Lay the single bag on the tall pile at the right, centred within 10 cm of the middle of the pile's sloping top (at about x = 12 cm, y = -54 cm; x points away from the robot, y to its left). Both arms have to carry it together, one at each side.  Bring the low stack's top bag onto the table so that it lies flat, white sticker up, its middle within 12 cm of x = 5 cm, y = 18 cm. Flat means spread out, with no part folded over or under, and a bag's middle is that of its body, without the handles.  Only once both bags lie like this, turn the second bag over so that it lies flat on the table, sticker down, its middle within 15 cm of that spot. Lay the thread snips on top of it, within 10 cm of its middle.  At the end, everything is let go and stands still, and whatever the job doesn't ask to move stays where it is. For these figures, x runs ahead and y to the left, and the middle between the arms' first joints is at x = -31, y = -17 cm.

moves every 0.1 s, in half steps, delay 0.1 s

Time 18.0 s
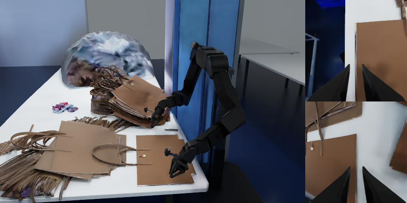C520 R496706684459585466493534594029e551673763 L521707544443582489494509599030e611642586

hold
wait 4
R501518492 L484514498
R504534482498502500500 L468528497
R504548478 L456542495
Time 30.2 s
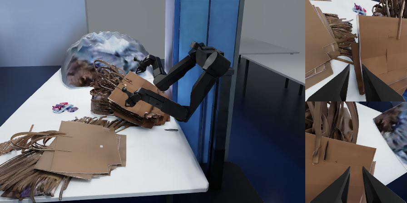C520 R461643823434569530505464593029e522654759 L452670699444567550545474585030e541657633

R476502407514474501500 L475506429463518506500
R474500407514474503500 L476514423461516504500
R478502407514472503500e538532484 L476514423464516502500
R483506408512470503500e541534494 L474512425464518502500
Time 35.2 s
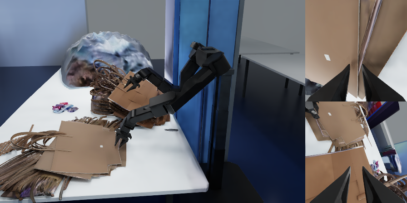C520 R447651729426557464432435535029e538666769 L442715635455588490586547520030e524629620

hold
hold
L500500502500500500471
L500500500500500500471
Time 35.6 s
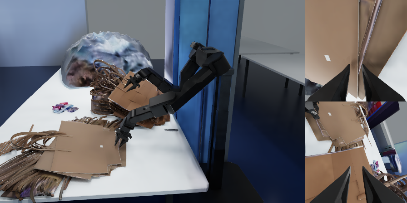C520 R447651729426557464432435535029e538666769 L442715635455588490586547520016e524629621

L500500502500500500485
L500500500500500500493
L500500502500500500493
L500500500500500500493
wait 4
L508496501
L514494499500500498493
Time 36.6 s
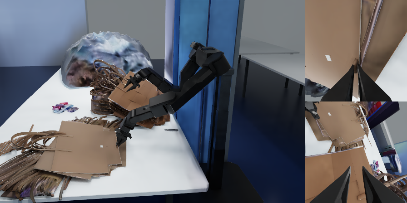C520 R447651729426557464432435535029e538666769 L442714635454588488586547519009e525629619

L532488501
L547482497504502496493
L578488488507504493493
L598498482505504490493
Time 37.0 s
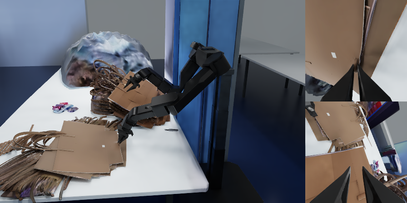C520 R447651729426557464432435535029e538666769 L450709635456589490587545518009e532629609

L616502472505506492493
L620502468505508492493
L626504467503508492493
L628504467503508492493
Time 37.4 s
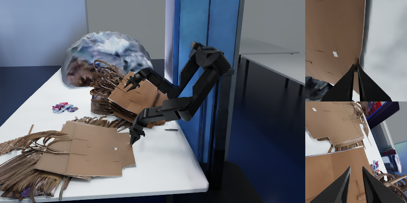C520 R447651729426557464432435535029e538666769 L473710629461592492591540514009e548629594

L632504470505510492493
L630504467503510492493
L628504465501508492493e596484446
L628504469503506490493e592482451
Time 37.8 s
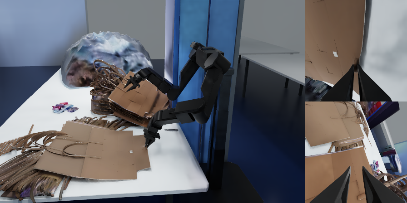C520 R447651729426557464432435535029e538666769 L494711623465593495593536510009e562627584

L627504475503506490493
L625504473501506490493
L625506475501506490493
L629508475499506488493
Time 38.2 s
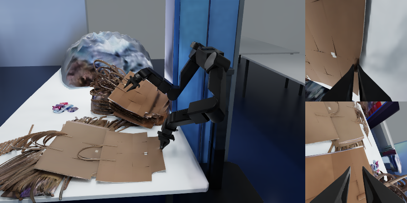C520 R447651729426557464432435535029e538666769 L516712618469595498595531507009e576621576

L631508475499506486493
L635510478499506486493
L627512479499506486493
L620514482500506484493
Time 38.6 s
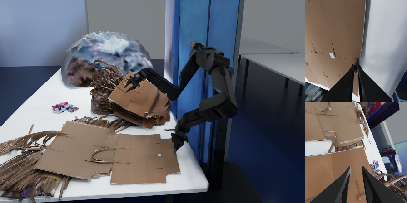C520 R447651729426557464432435535029e538666769 L537713614474597499597526504009e586615572

L600514488499504486493
L589514491499502486493
L571512493499502486493
L563510493499502488493
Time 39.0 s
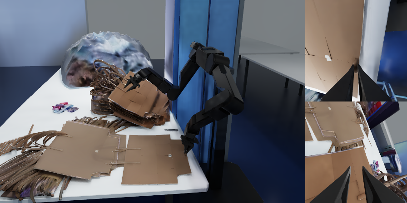C520 R447651729426557464432435535029e538666769 L550716613481598500598519503009e590611570

L547508493499500490493
L543506494499500490493
L531504495499500494493
L527502495
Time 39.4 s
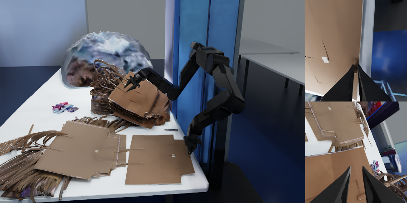C520 R447651729426557464432435535029e538666769 L553717613482598500598518503009e590611570

L527502495499500494523
L525502495498502496523
L523500494498502496518
L521500494
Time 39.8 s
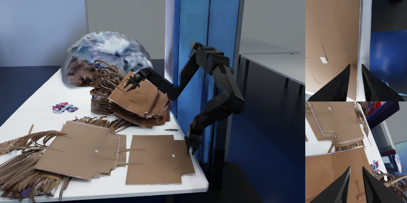C520 R447651729426557464432435535029e538666769 L555717613484599500599516502030e590611570

L511498493
L508500497
hold
hold
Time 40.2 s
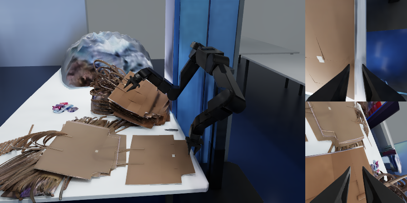C520 R447651729426557464432435535029e538666769 L557717613485599500599515502030e591610570

hold
hold
hold
hold
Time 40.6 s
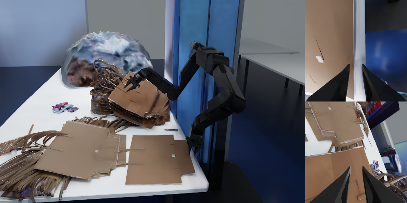C520 R447651729426557464432435535029e538666769 L557717612485599500599515502030e591610570

hold
hold
R505502488496496496500 L498494500
R512502477495490493500 L496486500
R523504452489482487500 L484474496
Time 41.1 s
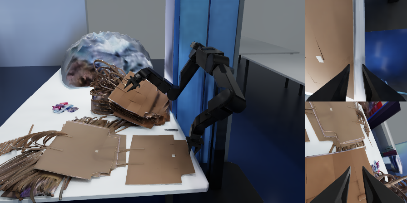C520 R449652727431559459428438531029e537666767 L558716612486599500599514501030e591609570

R533508435486476482500 L470466495
R537508413482470480500e489492493 L443458488497498506500
R541510414484468478500e484488516 L412452479495496512500
R539526432498470478500 L381456467490496517500
